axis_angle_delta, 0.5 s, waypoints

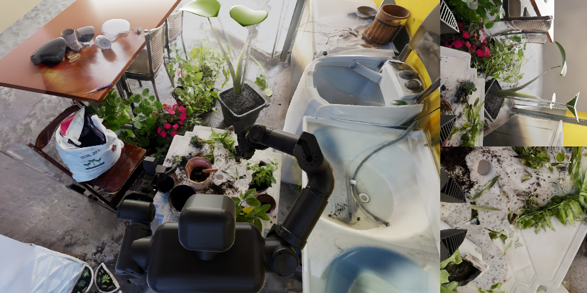R 503 -157 201, 25 -4 -97, 23 -97 10, 33. L 476 221 258, 94 -16 -29, -17 -99 0, 94. Camera -151 -20 1257, 57 -2 -82, 1 -100 3

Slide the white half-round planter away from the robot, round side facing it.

right position: 2.1 -7.1 -1.6; rotation: 0.10 -0.26 -0.96 29.8; gripper: 3.4
